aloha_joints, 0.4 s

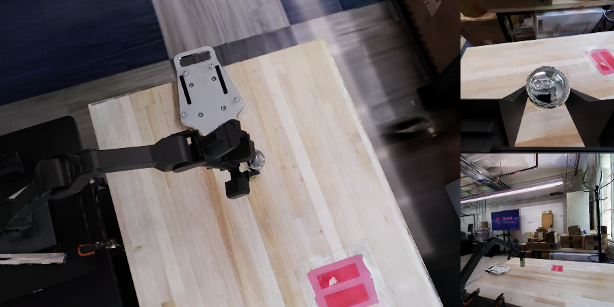R joints -3 133 107 -18 6 5, 619 -47 151, 72 -14 -68, -19 -98 1, 50. Camera 464 -340 1281, 9 28 -96, 95 -31 0
[-0.046, 2.318, 1.872, -0.308, 0.105, 0.095, 0.58]

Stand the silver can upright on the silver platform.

[0.381, 2.323, 1.854, -0.318, 0.277, 0.259, 0.51]
